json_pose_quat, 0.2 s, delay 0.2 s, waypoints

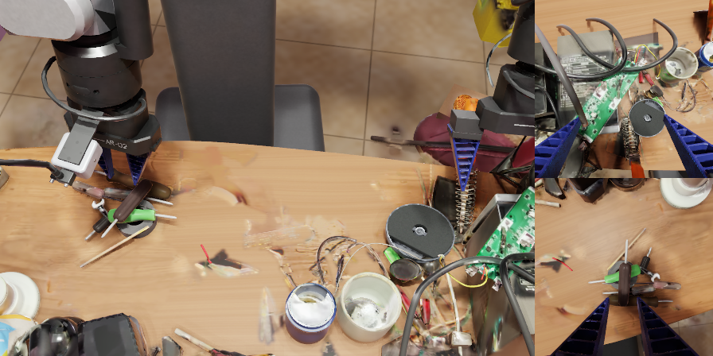R 255 -153 116, 26 -8 -96, -32 -95 -1, 37. L 337 336 197, 53 -8 -84, -15 -99 0, 103. Camera 650 36 753, -52 2 -86, 3 100 0
{"right": {"position": [0.255, -0.153, 0.116], "rotation": [0.017, 0.978, -0.161, 0.134], "gripper": 0.037}, "left": {"position": [0.337, 0.336, 0.197], "rotation": [0.022, 0.957, -0.072, 0.281], "gripper": 0.103}}

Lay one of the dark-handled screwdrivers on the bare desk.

{"right": {"position": [0.250, -0.149, 0.111], "rotation": [0.023, 0.974, -0.181, 0.130]}, "left": {"position": [0.338, 0.335, 0.197]}}
